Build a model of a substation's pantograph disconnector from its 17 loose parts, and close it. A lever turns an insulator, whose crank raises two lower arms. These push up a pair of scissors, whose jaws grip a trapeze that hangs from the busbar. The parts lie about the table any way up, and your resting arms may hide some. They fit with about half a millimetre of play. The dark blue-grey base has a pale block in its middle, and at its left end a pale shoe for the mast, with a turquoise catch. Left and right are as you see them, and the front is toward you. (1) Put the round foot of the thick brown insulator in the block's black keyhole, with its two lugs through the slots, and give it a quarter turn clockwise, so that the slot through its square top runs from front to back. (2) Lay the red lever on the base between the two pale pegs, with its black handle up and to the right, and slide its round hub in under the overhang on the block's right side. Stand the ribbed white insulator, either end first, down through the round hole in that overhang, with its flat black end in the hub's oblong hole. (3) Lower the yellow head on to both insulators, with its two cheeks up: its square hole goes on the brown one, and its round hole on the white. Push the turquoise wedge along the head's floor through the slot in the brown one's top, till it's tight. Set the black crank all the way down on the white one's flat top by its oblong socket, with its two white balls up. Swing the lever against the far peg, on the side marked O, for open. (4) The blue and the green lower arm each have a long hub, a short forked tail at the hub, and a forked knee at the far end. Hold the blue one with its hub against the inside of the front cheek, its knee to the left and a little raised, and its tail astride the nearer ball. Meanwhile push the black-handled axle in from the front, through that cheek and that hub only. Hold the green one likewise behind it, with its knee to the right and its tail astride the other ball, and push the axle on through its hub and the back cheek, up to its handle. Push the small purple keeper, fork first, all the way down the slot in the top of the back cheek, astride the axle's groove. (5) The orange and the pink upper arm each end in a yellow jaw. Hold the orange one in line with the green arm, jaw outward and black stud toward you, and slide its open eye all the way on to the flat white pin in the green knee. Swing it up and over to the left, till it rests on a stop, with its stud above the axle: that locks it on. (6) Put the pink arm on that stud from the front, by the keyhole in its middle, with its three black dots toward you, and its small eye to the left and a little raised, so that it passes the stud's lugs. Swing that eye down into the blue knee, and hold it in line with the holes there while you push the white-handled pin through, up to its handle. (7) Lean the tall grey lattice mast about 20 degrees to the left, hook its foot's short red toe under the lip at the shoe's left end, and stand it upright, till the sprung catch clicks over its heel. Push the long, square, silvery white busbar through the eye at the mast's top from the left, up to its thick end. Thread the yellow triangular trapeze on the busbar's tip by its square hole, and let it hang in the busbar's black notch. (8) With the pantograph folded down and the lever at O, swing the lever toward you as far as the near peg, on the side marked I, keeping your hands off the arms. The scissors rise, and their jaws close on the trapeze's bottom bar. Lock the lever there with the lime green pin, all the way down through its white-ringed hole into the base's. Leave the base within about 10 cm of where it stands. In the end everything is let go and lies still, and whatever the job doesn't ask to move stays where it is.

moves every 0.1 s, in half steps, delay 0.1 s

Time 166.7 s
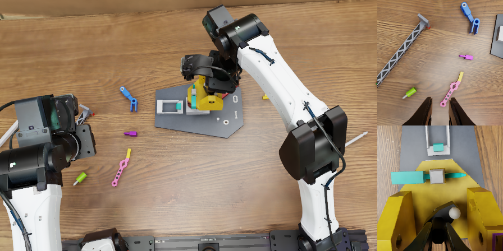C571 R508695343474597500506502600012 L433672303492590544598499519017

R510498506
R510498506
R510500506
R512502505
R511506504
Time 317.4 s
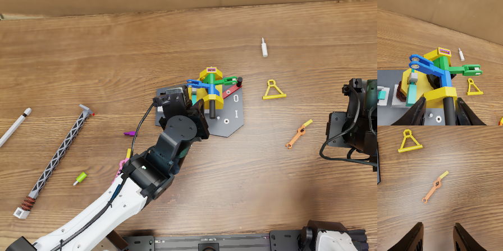C571 R575672309504590544600501490028 L498678327527543586591459491028

L469632455469498524500
L462652459477492531500
L462652459477494531500
L461654452471494532500
L463636451468496527500
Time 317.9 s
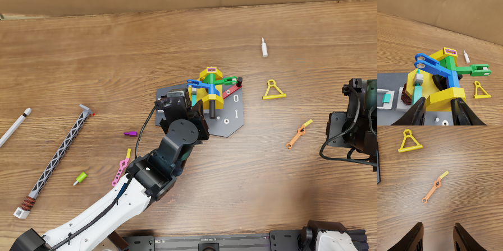C571 R575672309504590544600501490028 L496682328523540589593464493028

L459644458479492530500
L461646457479494530500
L458652451469496533500
L460634450468496529500
L475638445477496529500
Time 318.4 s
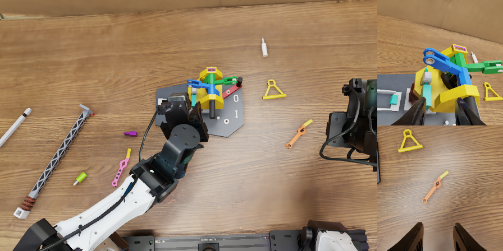C571 R575672309504590544600501490028 L496685328519537591594467494028

L477638444477496529500
L470642443472498529500
L457628450471496528500
L467632447478496528500
L469632446477496529500
